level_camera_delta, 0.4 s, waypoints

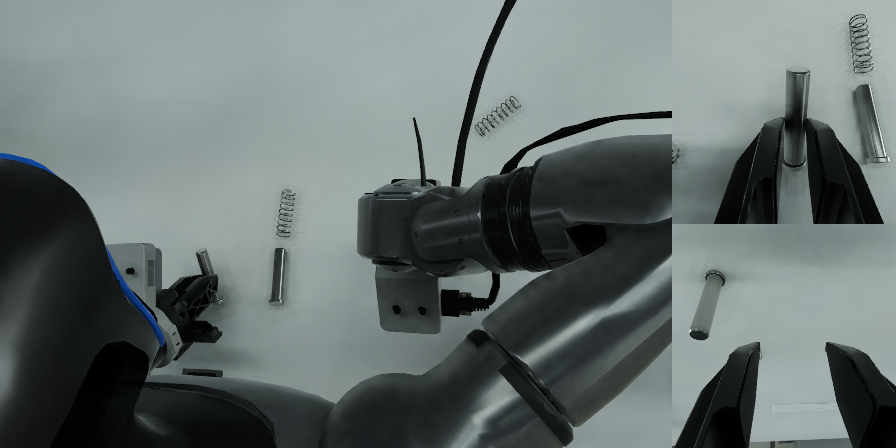R -75 623 248, 3 92 39, -99 -2 12, 37. L -311 669 216, 22 67 71, 97 -20 -12, 12. Camera 708, -23 90 36, 97 25 0

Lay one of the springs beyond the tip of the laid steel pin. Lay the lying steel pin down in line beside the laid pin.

R549497480520497496501 L505521511501495499488
